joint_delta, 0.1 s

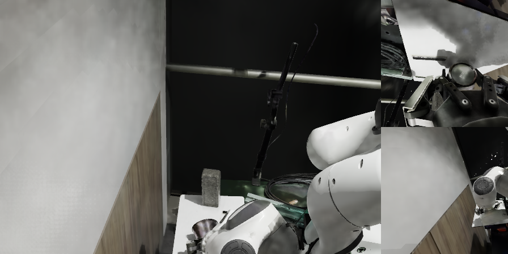R joints -72 -43 119 -158 -1 155 117, 340 52 73, 20 -67 -71, 95 32 -4, 62. Camera 311 770 976, 9 -80 -59, -99 -11 0

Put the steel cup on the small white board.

R500499500500500500500460
